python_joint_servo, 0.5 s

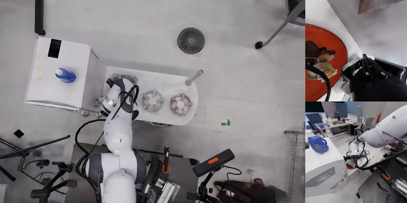R joints 9 99 16 -50 114 160 -68, 680 268 56, 53 57 -63, 39 50 77, 0. Camera 470 -28 1474, 9 2 -100, 18 -98 0
arm.servo_j([0.157, 1.733, 0.273, -0.875, 1.997, 2.795, -1.191])
arm.gripper.move(0.000)

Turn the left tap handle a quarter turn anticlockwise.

arm.servo_j([0.121, 1.650, 0.216, -1.000, 2.010, 2.753, -1.203])
